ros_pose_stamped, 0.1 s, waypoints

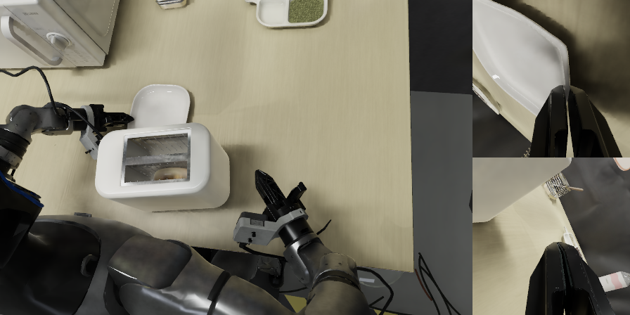R 167 -205 130, 79 60 -15, 43 -36 83, 0. L 307 139 15, 35 -56 -75, -1 80 -60, 3. Camera 29 -298 713, 27 22 -94, 12 -97 -20
right_pose: {position: {x: 0.1673, y: -0.2046, z: 0.1297}, orientation: {x: 0.516, y: 0.556, z: 0.642, w: 0.112}}
right_gripper: {position: 0.0000}
left_pose: {position: {x: 0.3070, y: 0.1389, z: 0.0154}, orientation: {x: -0.059, y: 0.934, z: -0.312, w: 0.166}}
left_gripper: {position: 0.0030}

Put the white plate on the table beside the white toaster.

right_pose: {position: {x: 0.1680, y: -0.2048, z: 0.1300}, orientation: {x: 0.518, y: 0.556, z: 0.640, w: 0.113}}
left_pose: {position: {x: 0.3070, y: 0.1388, z: 0.0154}, orientation: {x: -0.059, y: 0.934, z: -0.312, w: 0.166}}
left_gripper: {position: 0.0000}
